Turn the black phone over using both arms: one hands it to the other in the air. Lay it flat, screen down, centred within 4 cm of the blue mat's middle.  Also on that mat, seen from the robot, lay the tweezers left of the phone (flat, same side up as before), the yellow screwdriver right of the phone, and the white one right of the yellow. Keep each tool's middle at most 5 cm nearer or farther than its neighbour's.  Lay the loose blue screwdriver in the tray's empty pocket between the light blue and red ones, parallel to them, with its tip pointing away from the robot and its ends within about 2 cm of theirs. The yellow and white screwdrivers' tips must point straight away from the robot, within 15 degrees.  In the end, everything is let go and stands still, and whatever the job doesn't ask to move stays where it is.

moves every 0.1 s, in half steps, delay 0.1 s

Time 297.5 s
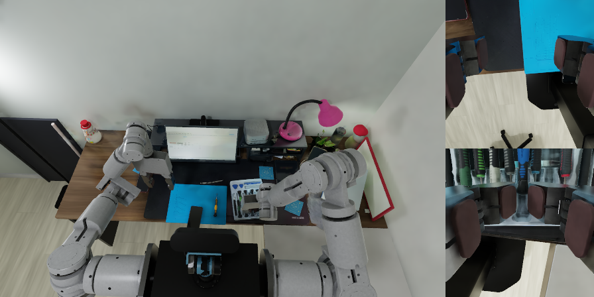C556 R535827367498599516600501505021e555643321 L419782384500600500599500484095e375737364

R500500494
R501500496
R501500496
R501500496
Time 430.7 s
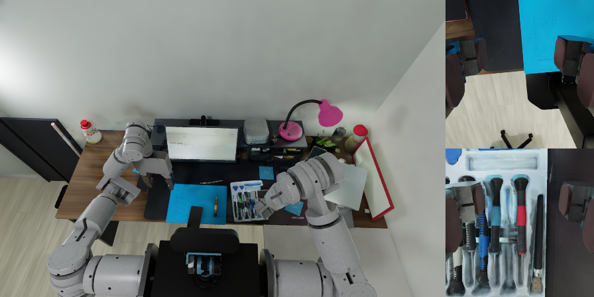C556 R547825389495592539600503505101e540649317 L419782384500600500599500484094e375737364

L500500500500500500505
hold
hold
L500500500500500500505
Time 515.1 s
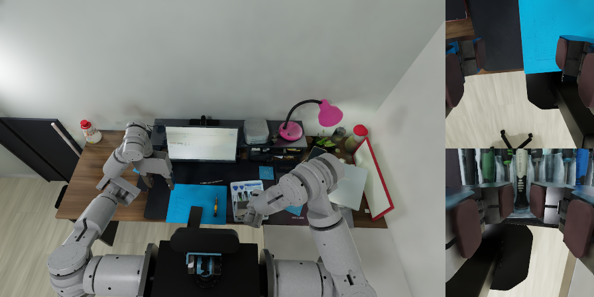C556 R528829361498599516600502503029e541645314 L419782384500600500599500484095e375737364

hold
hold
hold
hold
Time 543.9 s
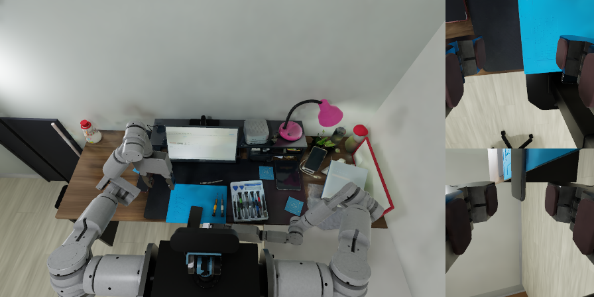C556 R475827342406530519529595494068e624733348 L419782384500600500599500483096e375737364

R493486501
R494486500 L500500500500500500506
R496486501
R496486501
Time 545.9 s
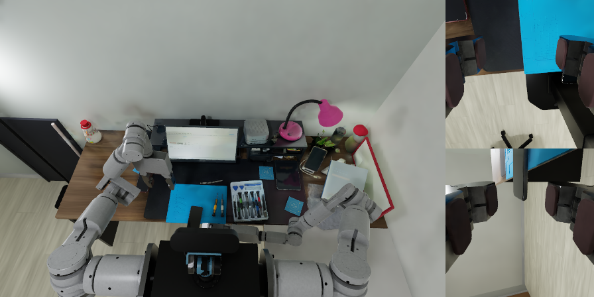C556 R473827341406528519527596494068e623736348 L419782384500600500599500483096e375737364

hold
L500500500500500500506
hold
hold
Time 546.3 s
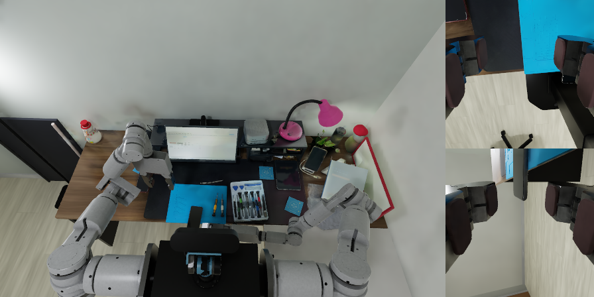C556 R473827341406528519527596494068e623736348 L419782384500600500599500483093e375737364

L500500500500500500505
hold
hold
hold
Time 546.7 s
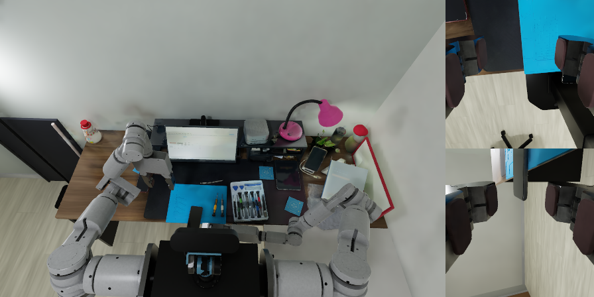C556 R473827341406527519527596494068e623736348 L419782384500600500599500483096e375737364

hold
hold
hold
hold
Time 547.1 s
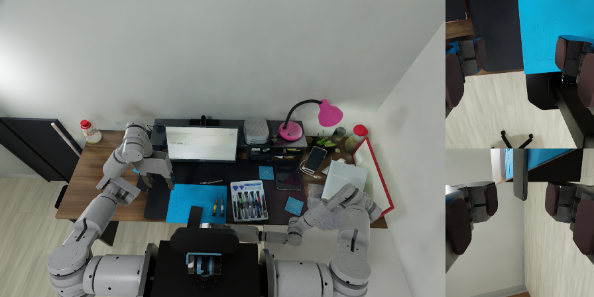C556 R473827341406527519527596494068e623736348 L419782384500600500599500483094e375737364

L500500500500500500505
hold
hold
L500500500500500500506
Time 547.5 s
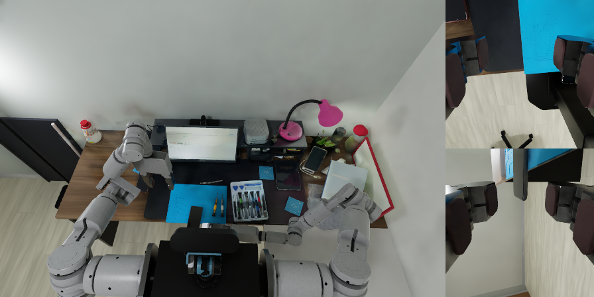C556 R473827341406527519527596494068e623736348 L419782384500600500599500483095e375737364

hold
hold
L501500499500500500506
hold
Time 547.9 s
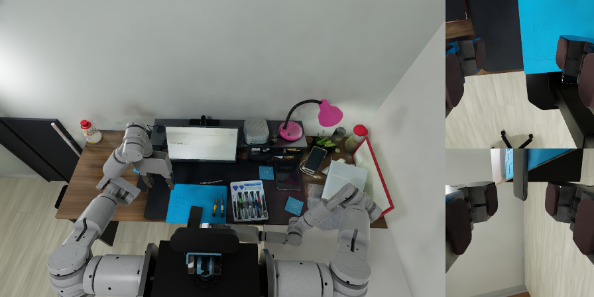C556 R473827341406527519527596494068e623736348 L419782384500600500599500483096e375737364

hold
L500500500500500500506
hold
hold
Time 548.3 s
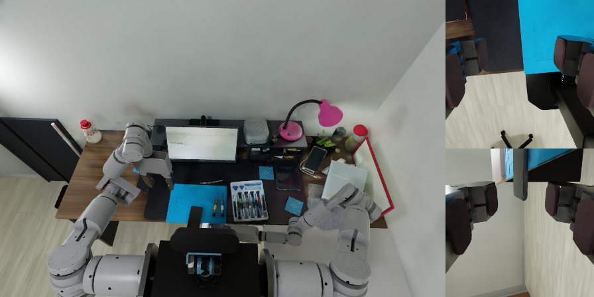C556 R473827341406527519527596494068e623736348 L419782384500600500599500483093e375737364

L500500500500500500505
hold
hold
hold
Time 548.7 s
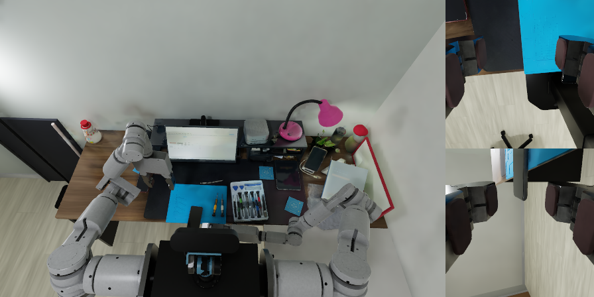C556 R473827341406527519527596494068e623736348 L419782384500600500599500483097e375737364

hold
hold
hold
hold
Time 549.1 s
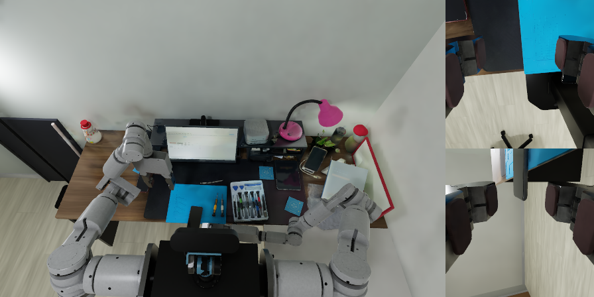C556 R473827341406527519527596494068e623736348 L419782384500600500599500483094e375737364

L500500500500500500505
hold
hold
L500500500500500500506
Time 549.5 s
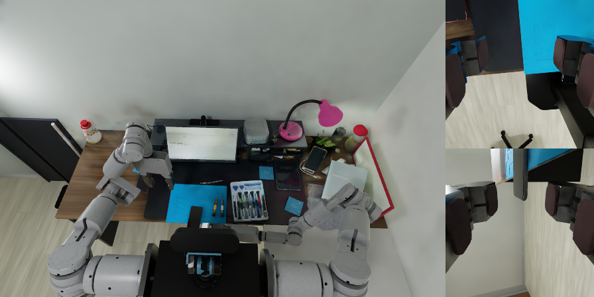C556 R473827341406527519527596494068e623736348 L419782384500600500599500483095e375737364

hold
hold
L500500500500500500507
hold
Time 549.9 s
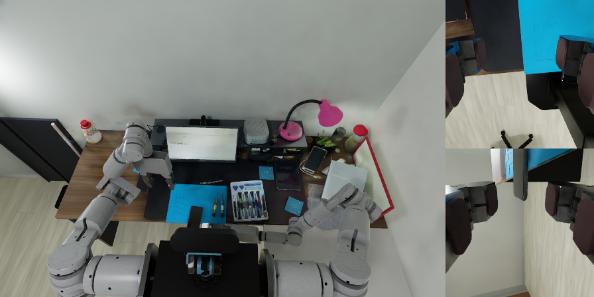C556 R473827341406527519527596494068e623736348 L419782384500600500599500483096e375737364

hold
L500500500500500500505
hold
hold
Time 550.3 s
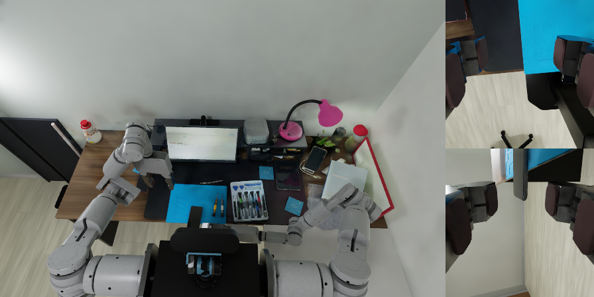C556 R473827341406527519527596494068e623736348 L419782384500600500599500483093e375737364

hold
hold
hold
hold
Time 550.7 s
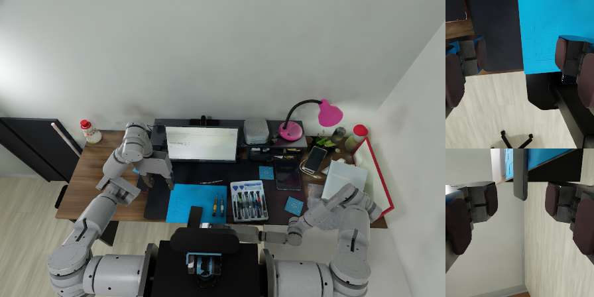C556 R473827341406527519527596494068e623736348 L419782384500600500599500483096e375737364

hold
L500500500500500500505
hold
hold
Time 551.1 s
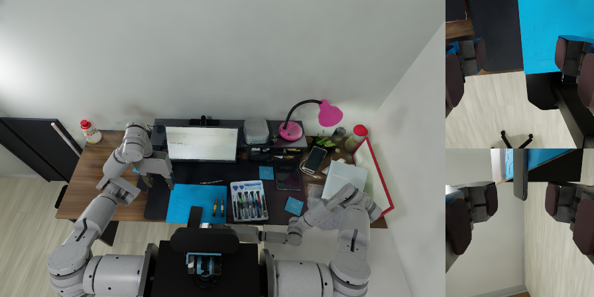C556 R473827341406527519527596494068e623736348 L419782384500600500599500483094e375737364

L500500500500500500505
hold
hold
L500500500500500500507
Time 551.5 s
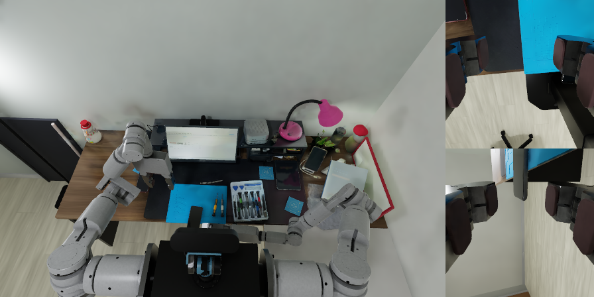C556 R473827341406527519527596494068e623736348 L419782384500600500599500483094e375737364

hold
hold
L500500500500500500506
hold
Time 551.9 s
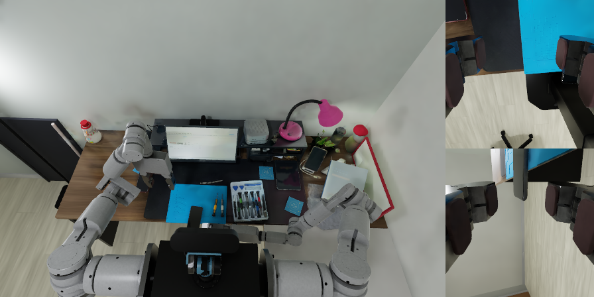C556 R473827341406527519527596494068e623736348 L419782384500600500599500483096e375737364

hold
hold
R490506501
R480512505
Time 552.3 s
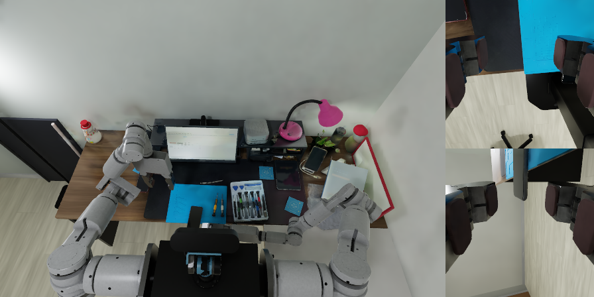C556 R473827342406527519527596494068e623736348 L419782384500600500599500483094e375737364

R476514504
R476512504
R477510503
R480506503
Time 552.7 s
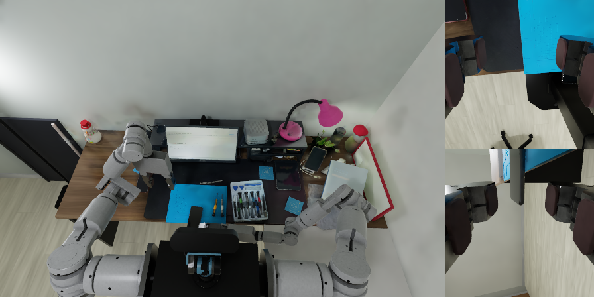C556 R469830343406527519527596494068e620739348 L419782384500600500599500483097e375737364

R480504503
R482502504 L500500500500500500505
R483502503
R486502503
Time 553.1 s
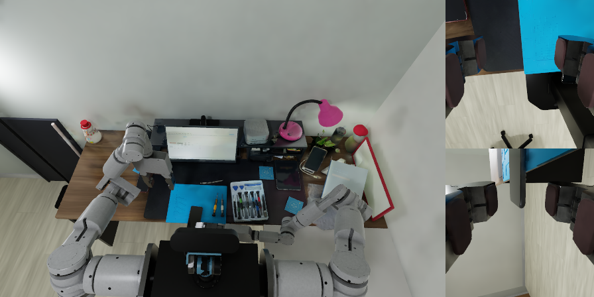C556 R465830344406527519527596493068e617740349 L419782384500600500599500483094e375737364

R487500501 L500500500500500500506
R487500501
R487500501
R493500501 L500500500500500500506
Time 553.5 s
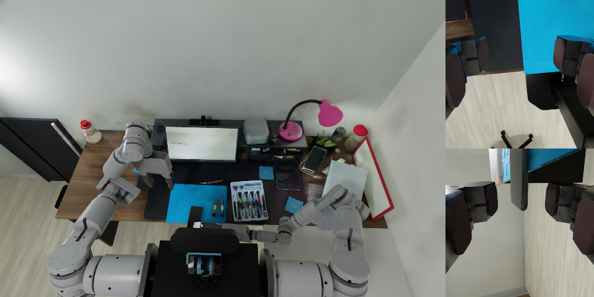C556 R463831344406527519527596493068e615741349 L419782384500600500599500483091e375737364

R494500500
R493500501
R491500503 L500500500500500500506
R493500501
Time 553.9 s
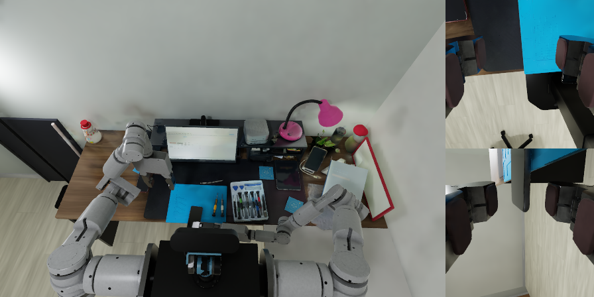C556 R461831344406527519527596493068e614741350 L419782384500600500599500483095e375737364

R493500501
R493502501 L500500500500500500505
R494502500
R497500500
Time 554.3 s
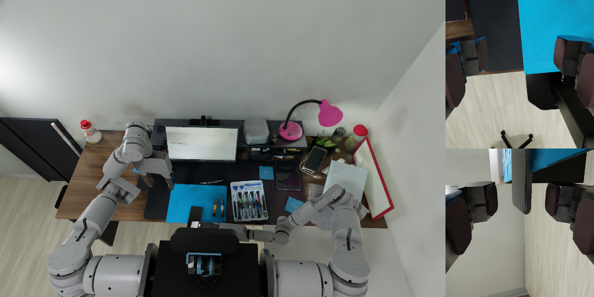C556 R460831345406527519527596493068e613742350 L419782384500600500599500483094e375737364

R496500501
R496500501
R496500501
R494500500
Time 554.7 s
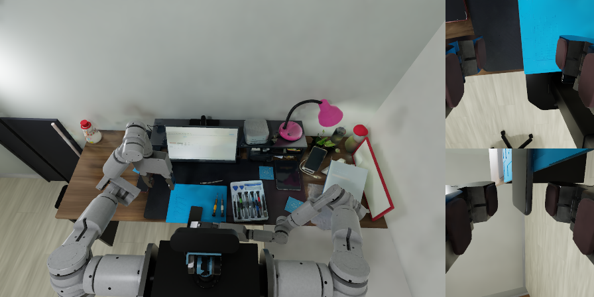C556 R459831345406527519527596493068e613742350 L419782384500600500599500483097e375737364

R494500500
R496500501 L500500500500500500505
R496500501
R496500501
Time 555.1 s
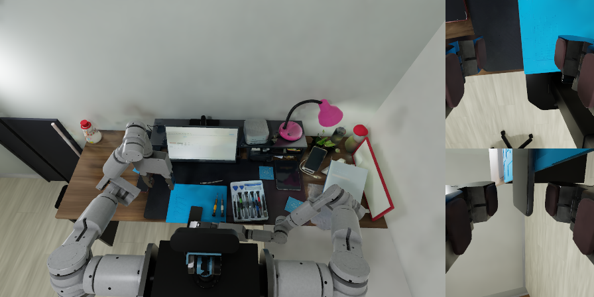C556 R458831345406527519527596493068e612742350 L419782384500600500599500483094e375737364

R496500501 L500500500500500500506
hold
hold
L500500500500500500507
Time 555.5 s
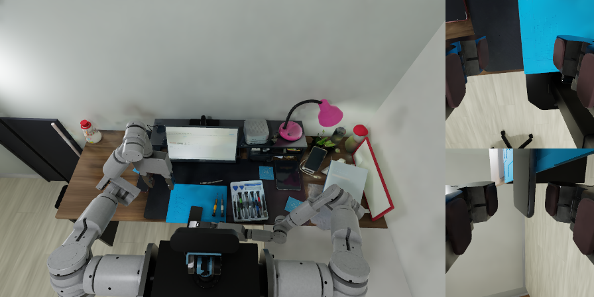C556 R457831345406527519527596494068e612742350 L419782384500600500599500483094e375737364

hold
hold
L500500500500500500506
hold
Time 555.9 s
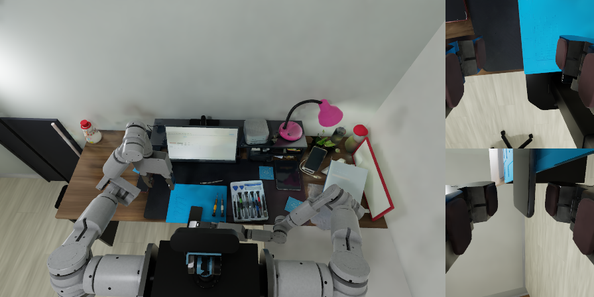C556 R457831345406527519527596494068e612742350 L419782384500600500599500483095e375737364

hold
hold
hold
hold
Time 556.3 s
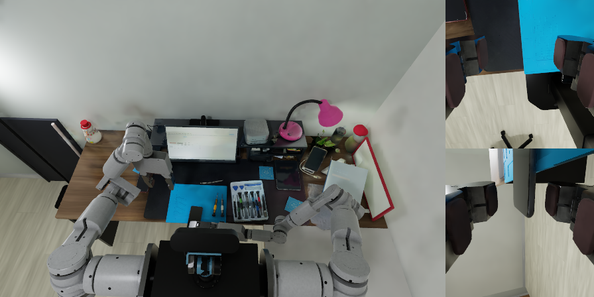C556 R457831345406527519527596494068e612742350 L419782384500600500599500483093e375737364

hold
hold
hold
hold
